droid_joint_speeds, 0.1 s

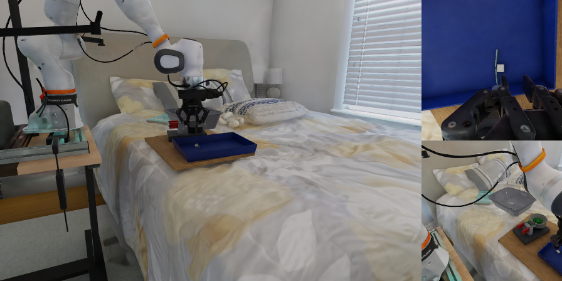R joints -50 29 19 -124 -14 150 -101, 488 -270 101, 1 5 -100, -98 18 0, 29. Camera 164 -1309 344, 35 90 -25, 93 -36 0

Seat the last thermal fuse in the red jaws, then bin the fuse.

[0.03, 0.11, -0.01, 0.10, -0.06, 0.00, 0.04, 0.69]
